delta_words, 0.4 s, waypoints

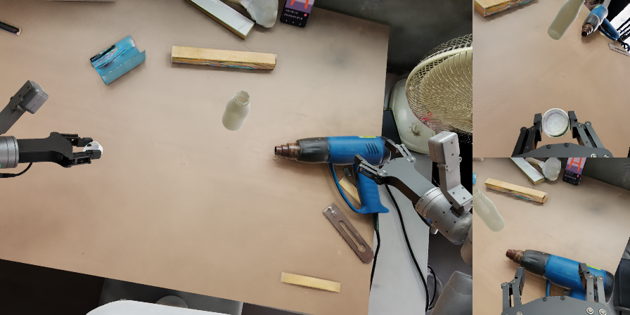R 398 731 219, -38 55 74, 90 3 44, 72. L -169 813 226, 82 53 23, 52 -50 -69, 36. Camera 1127, 15 95 26, 99 -15 0

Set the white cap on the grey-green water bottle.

R left 95 up 22 near 15 tipaway 1 ccw 12 tipleft 2 L right 54 up 39 near 8 tipnear 16 ccw 6 tipright 19 close 36
